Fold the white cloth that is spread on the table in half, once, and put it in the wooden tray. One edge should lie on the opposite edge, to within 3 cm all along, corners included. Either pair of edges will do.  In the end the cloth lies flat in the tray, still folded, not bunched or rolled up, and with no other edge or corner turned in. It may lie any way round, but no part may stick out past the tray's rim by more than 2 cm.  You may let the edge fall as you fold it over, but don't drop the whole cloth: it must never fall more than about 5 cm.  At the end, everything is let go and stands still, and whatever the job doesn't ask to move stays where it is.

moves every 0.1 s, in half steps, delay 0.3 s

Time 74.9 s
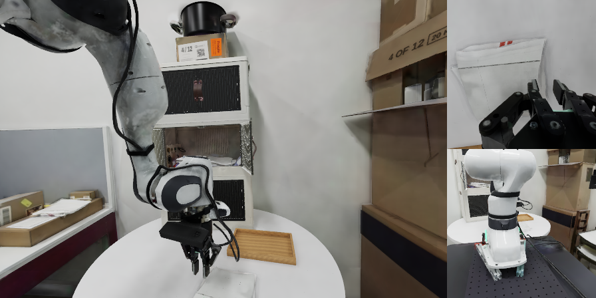C504 R479603380500600500410500543030e440446325

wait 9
R501514503
R504528506
R506538508
R507544511
R508546513
R510544516
R511542516
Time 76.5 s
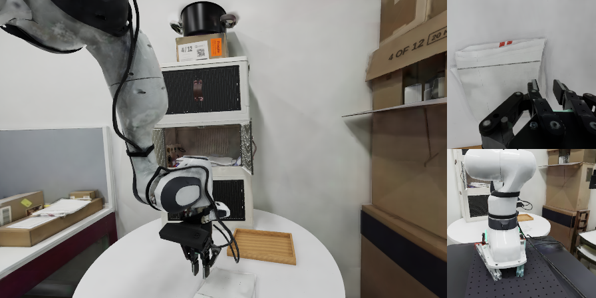C504 R479604379500600500410500543030e441446326

R510540516
R510540514
R510538514
R510532514
R510526514
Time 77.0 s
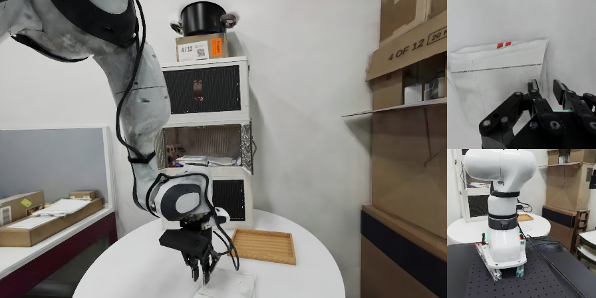C504 R479608379500600500410500543030e442449328

R510522514
R508520513
R507518511
R504514508
R503510505
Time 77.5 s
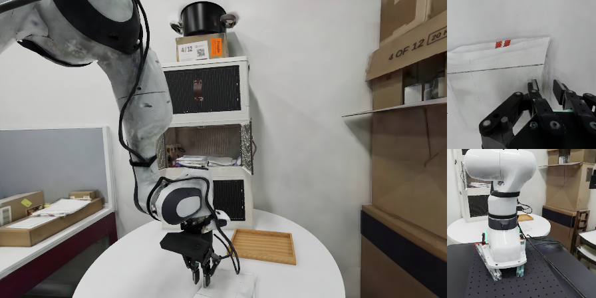C504 R479610380500600500410500543030e443451329

R499508502
R498504499
hold
hold
hold
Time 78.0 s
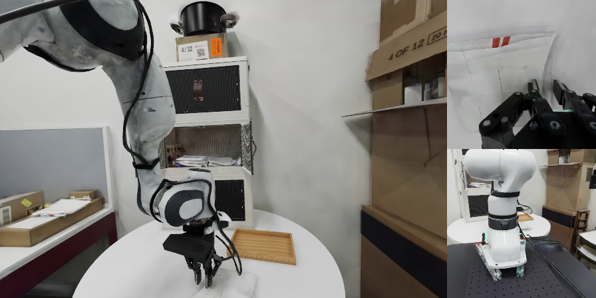C504 R480612382500600500410500543030e444453331

R499502497500500500471
R497502497500500500471
R497502497500500500474
R497502497498500499484
R500502494498500499492
R500500494498500499492
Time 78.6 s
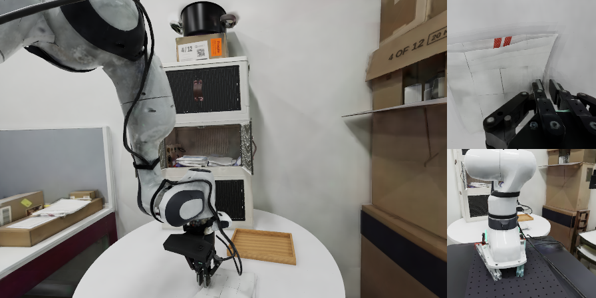C504 R480612382500600500410500543013e445453331

R500500494498500499492
R502500494
R502500494
R502498494
R500498494
R499482496
R499466497
R504434495
R507404492
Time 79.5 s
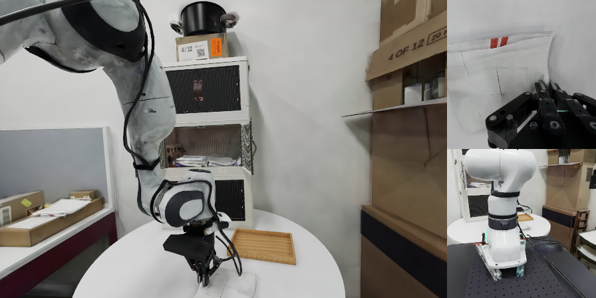C504 R480613382500600500410500543009e444453331

R532370481501490498492
R550348468503478497492
R566340452503464497492
R575344438502456494492
R574368447502450494492
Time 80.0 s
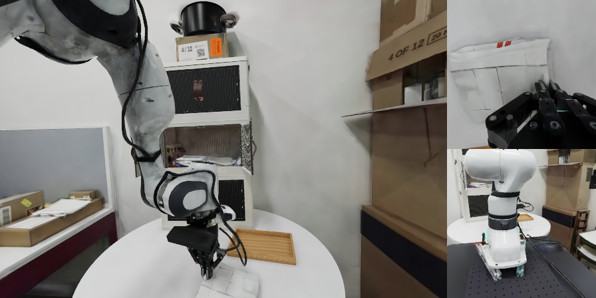C504 R485605381501600500409501542009e443449327

R568392461502446492492
R551420485502444492492
R539440504502442492492
R532452519503440490492
R533458528503440490492
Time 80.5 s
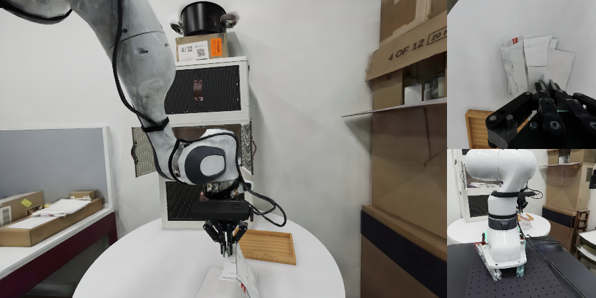C504 R501584374504600503401504516009e441438313

R536460531503442490492
R539464534505442491492
R540470538506442489492
R541476541504442489492
R540482545504442489492
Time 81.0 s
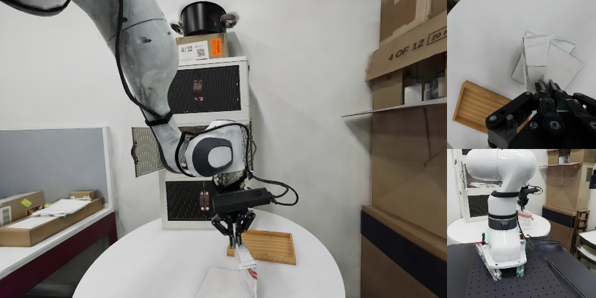C504 R506579376507600506402508480009e442437311

R539484549506440489492
R538486550506440487492
R538488550506442487492
R536488550506442487492
R536490552508442488492
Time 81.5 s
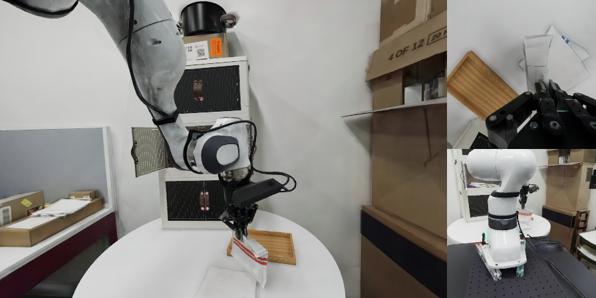C504 R511577382508599511416513447009e446439310

R529488541508458490492
R527488538508462490492
R526486536506464489492
R524484537506464489492
R521482532507474492492
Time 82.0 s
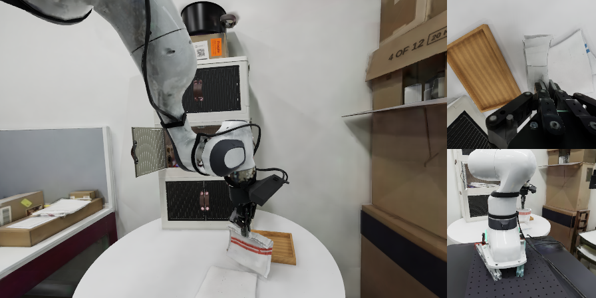C504 R515578388508598516438517424009e450442311

R522484530507474492492
R522484528507474492492
R522484530507470492492
R522484530507470492492
R520482528505478491492
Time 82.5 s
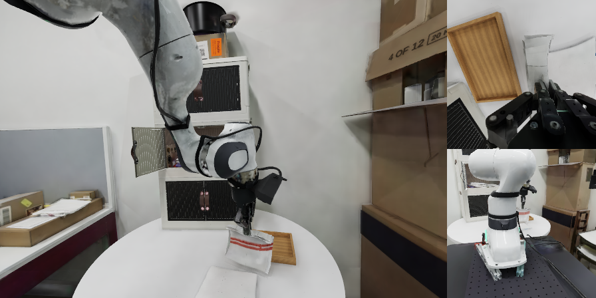C504 R516579391507598519453520414009e453444311

R518482523504488493492
R515480518504492495492
R513480517504496495492
R512478514504496495492
R513478513504496495492
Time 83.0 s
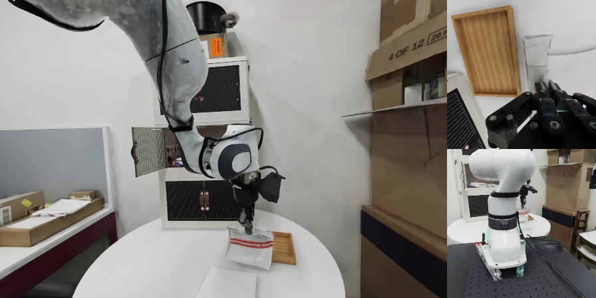C504 R518580394506598521464521409009e455446311

R510480509
R507486504
R502492501
R498496499
R496496499
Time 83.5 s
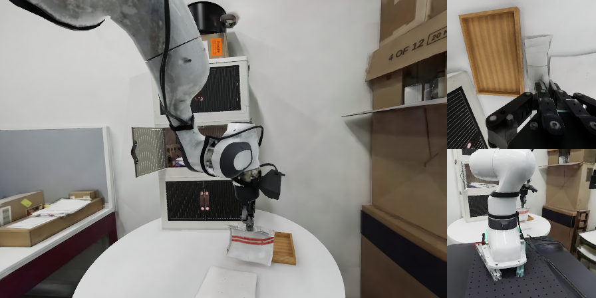C504 R519578396508597522467523409009e456446310

R497498497
R497498497
R499498497
R499498497
R499498497
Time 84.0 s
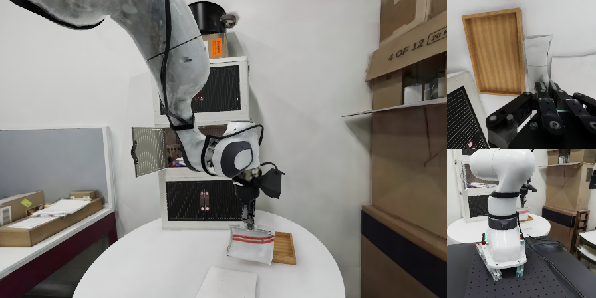C504 R520577396508597523467524409009e456446310

R499498497
R497498497
R497500497
R497500497
R497500495
R497500497
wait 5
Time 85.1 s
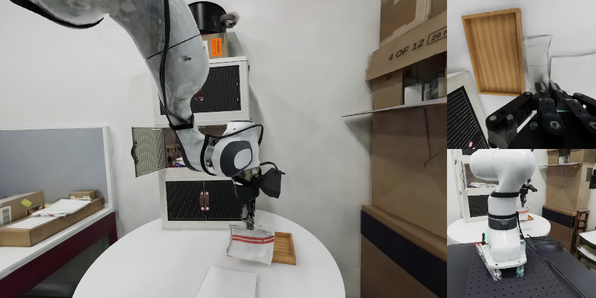C504 R519577396508597523467524409009e456445310

R520512502505500497492
R540524507512500496492
R551538523516498495492
R554556541521498494492
R548568566527496494492
R545572588532496492492
R541570592532496494492
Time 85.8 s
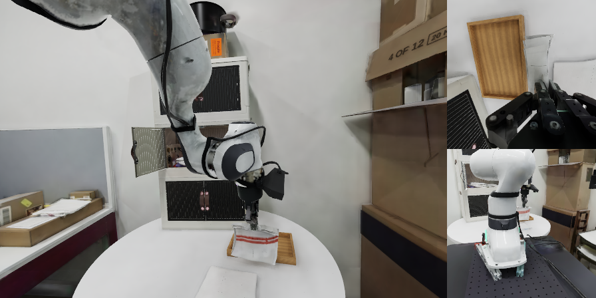C504 R523578396511596526467529410009e458447310

R539570593532498494492
R540570595530498493492
R541570593528498492492
R542572596527498494492
R544572597525498494492
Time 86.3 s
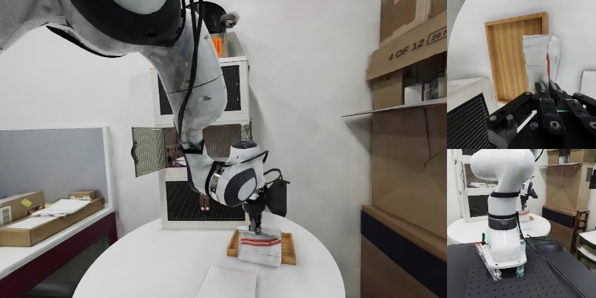C504 R528587407516589542470545416009e467458313

R543570592523498493492
R540556570519498494492
R538548563515500494492
R536538558512500496492
R534530557510500495492
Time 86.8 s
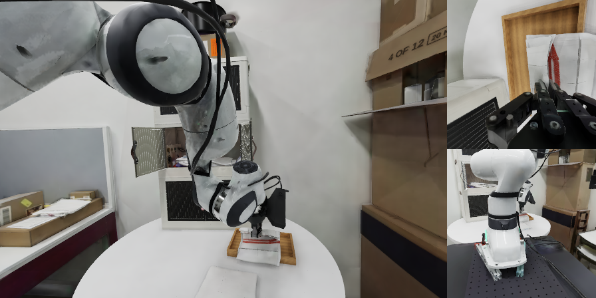C504 R531597422519582554472557423009e473474318

R529528554510498495492
R525528546508498496492
R522530537508498496492
R522530530505500497492
R520530528505500497492
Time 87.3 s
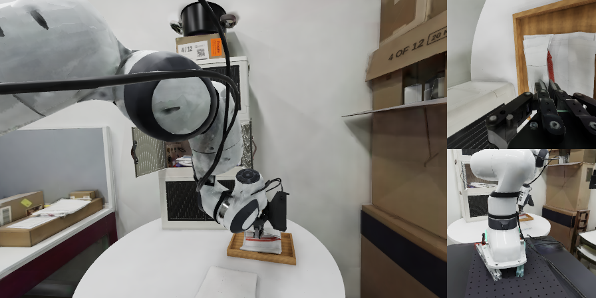C504 R534600430521579558473562426009e475483320

R520528530505500497492
R518528527
R517526520
R515526513
R512524508
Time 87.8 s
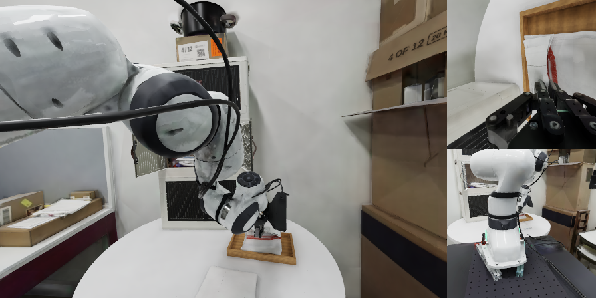C504 R536601434521577560473564428009e476488322

R512522508
R510522508
R509520505
R505516504
R503508503
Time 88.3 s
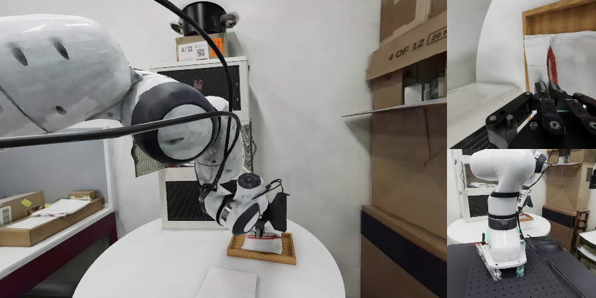C504 R537602436522576561473565429009e476490323

hold
hold
R498496499
R497498497
R497500497
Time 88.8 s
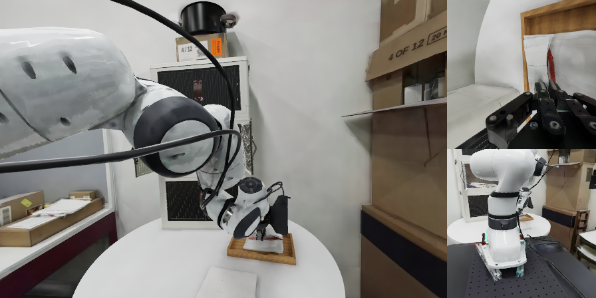C504 R538605437522575562474566429009e476494323

R497500495
R497498497
R499498497
R499498497
R499496497
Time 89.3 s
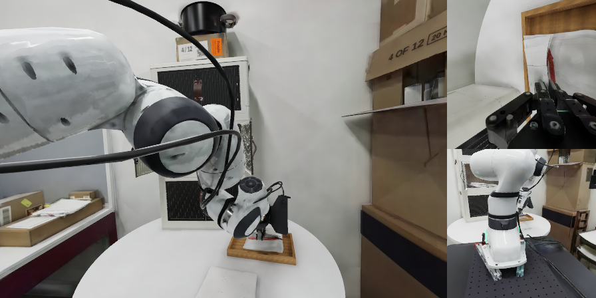C504 R538604437522576562474565429009e476494323

R499496497
R499496497
R499498497
R499498496
R497500495
R497500495
R497500495
R497500495
R497500495
R499500496
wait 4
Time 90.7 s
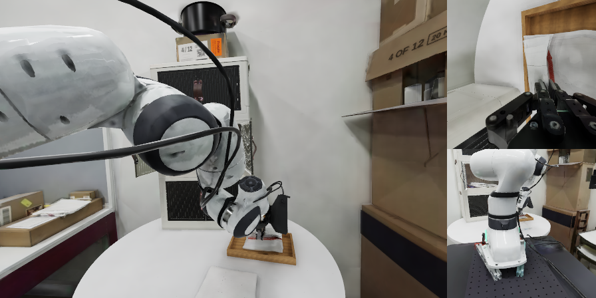C504 R538604437521576561474565429009e476493323

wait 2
R495496477
R487492456497500501492
R488492458
R484494453493500502492
R481500454489500503492
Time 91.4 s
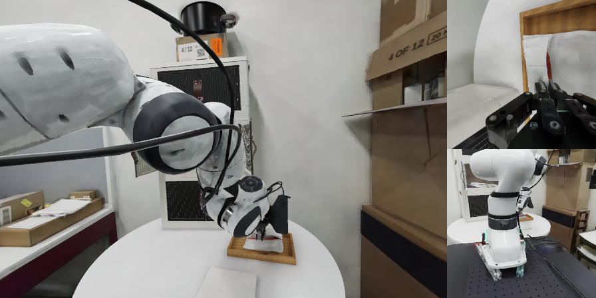C504 R537604435521576561474564428009e476492322

R481504456486500504492
R483504467489498503492
R485506476489498503492
R487510483489498503492
R487512487488498504492
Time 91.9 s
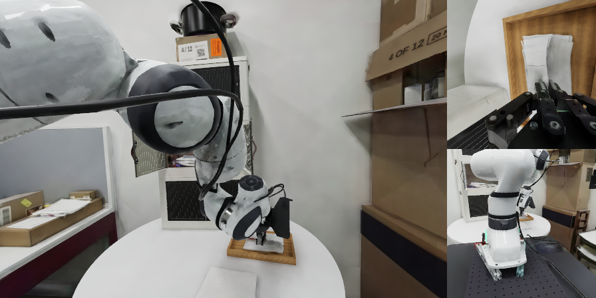C504 R536605426520580557472560425009e477486320

R489512490489500503492
R491510495489500503492
R491510495489500503492
R490510497491498503492
R491508501493498502492
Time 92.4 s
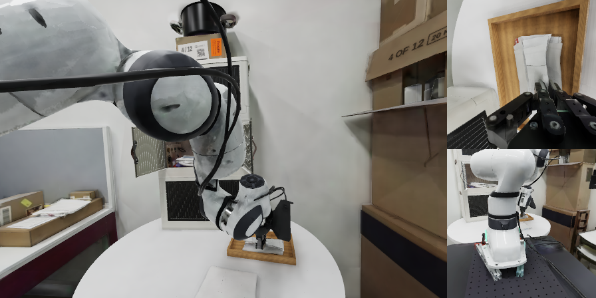C504 R534607421518584551471554421009e476483319

R492508504
R492508506
R492506506
R491506508
R493506508
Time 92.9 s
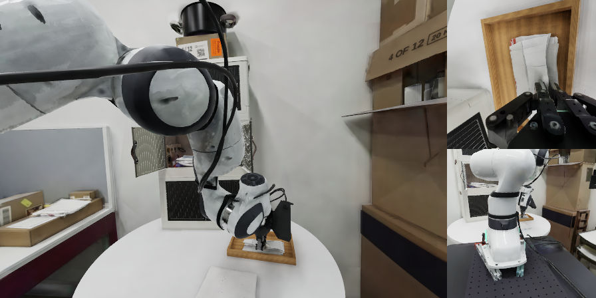C504 R534608419517586548470551419009e475482320

R494506506
R498504506
R501504504
R503502503
R503502503
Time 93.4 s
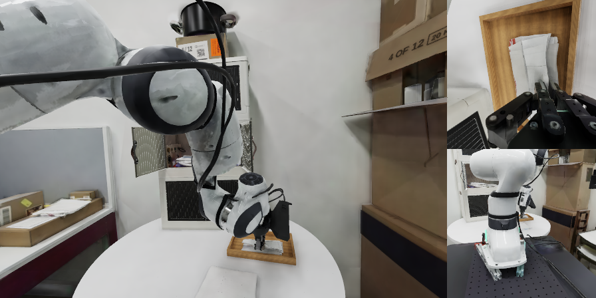C504 R533609420516587547471550418009e474482321

R505502504
R505500504
R505500504
R505500504
R503502503
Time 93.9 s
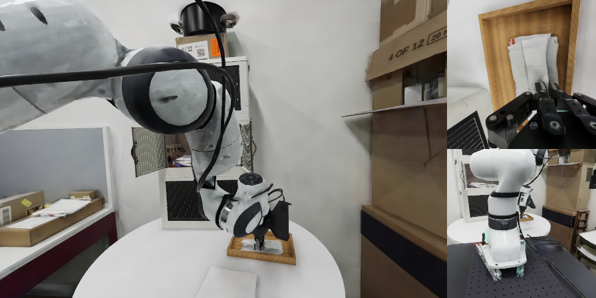C504 R533609420516587547471549418009e474482321

R503502503
R503502503
R503502503
hold
R501500503500500500514
R499498502500500500512
R499494502500500500519
R500490500500500500510
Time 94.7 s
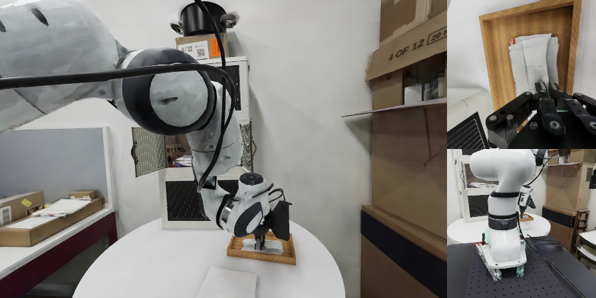C504 R533609420516587547471550418009e474482321

R497478495500500500509
R494468487
R487438470500500500512
R480408453500500500510
R469380433499500502522
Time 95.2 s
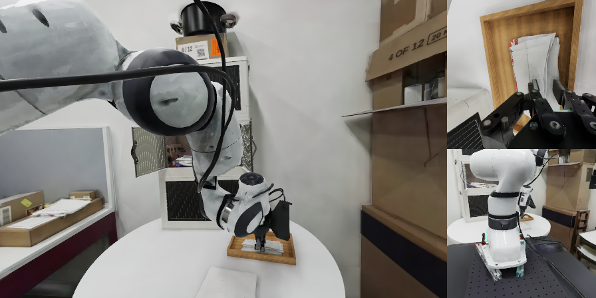C504 R534609420517587547471550418030e474481321

R462362416499500502514
R461390426497498501512
R461428439
R462462456
R464482469
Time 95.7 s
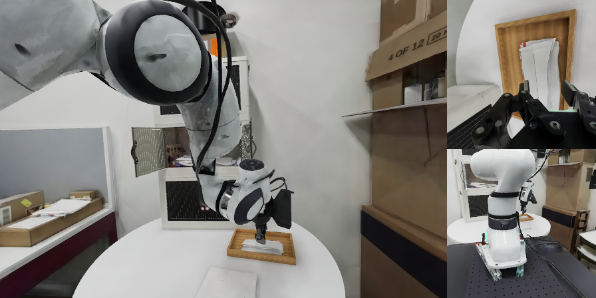C504 R534595416518586548470551420054e473472317

R472488476
R477488480
R485486482
R490486486
R494490492
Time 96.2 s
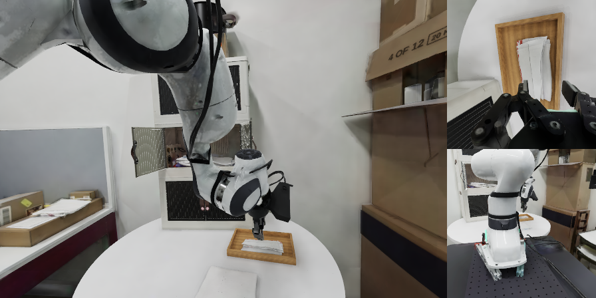C504 R531590412517587547470550419056e471464312

R497496497
hold
R503504505
R504504506
R504504506
